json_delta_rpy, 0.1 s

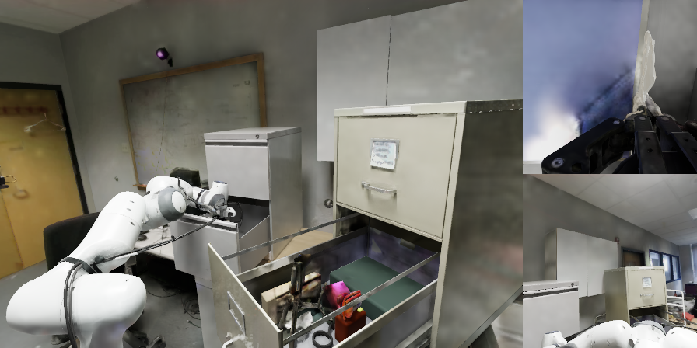R 701 334 111, -8 15 -99, -12 98 16, 4. Camera -155 -573 764, 80 55 -23, 56 -83 -5

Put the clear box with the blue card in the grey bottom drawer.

{"arm": {"position": {"x": 0.1, "y": 0.0, "z": 0.3}, "grip": 0.00}}
